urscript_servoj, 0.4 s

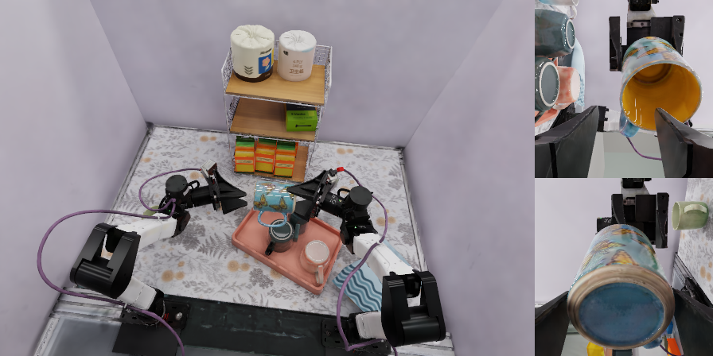R joints 13 83 42 41 -55 91, 309 -71 261, 37 93 -1, -2 0 -100, 85. L joints -13 89 38 51 57 -91, 311 73 225, 37 -93 -1, 2 0 100, 52. Camera -115 -27 968, 56 4 -83, 10 -99 3
servoj([0.2214, 1.4523, 0.7338, 0.7115, -0.9646, 1.5895]) # right
rq_move(15) # right
servoj([-0.2232, 1.5545, 0.6565, 0.8880, 0.9875, -1.5849]) # left
rq_move(109) # left

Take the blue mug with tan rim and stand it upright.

servoj([0.2226, 1.4383, 0.7281, 0.7055, -0.9459, 1.5866]) # right
rq_move(67) # right
rq_move(107) # left
